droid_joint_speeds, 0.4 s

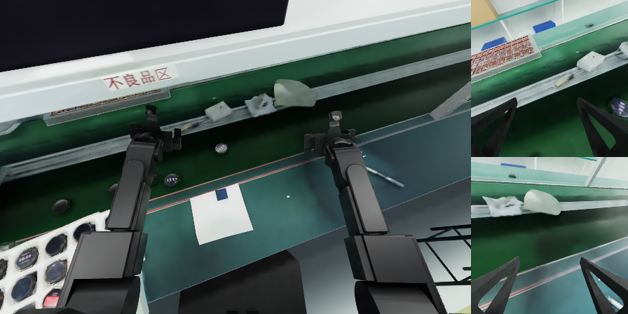R joints -5 9 1 -86 1 1 34, 606 -269 129, 84 -8 -54, 1 -99 16, 99. L joints 7 -10 0 87 0 -1 -34, 616 277 150, 86 9 -51, 0 -98 -18, 99. Torso joints 18. Base. Camera 219 25 647, 50 1 -86, 0 -100 -1

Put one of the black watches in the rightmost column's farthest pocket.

[0.00, 0.00, 0.00, 0.00, 0.00, 0.00, 0.00, 0.01, 0.00, 0.00, 0.00, 0.00, 0.00, 0.00, 0.00, 0.01, 0.000, 0.051, 0.003, -0.035]
